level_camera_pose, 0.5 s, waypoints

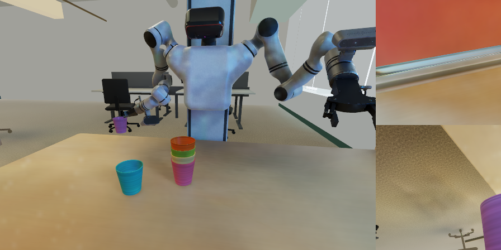R -358 233 995, -75 41 52, -62 -13 -78, 2. L 345 92 356, -34 55 -77, -91 3 42, 64. Camera 341, 0 28 96, 100 0 0
R410558499425541552438487422002 L586523339466555423409503542064

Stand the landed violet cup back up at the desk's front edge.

R410563498426542553438488422000
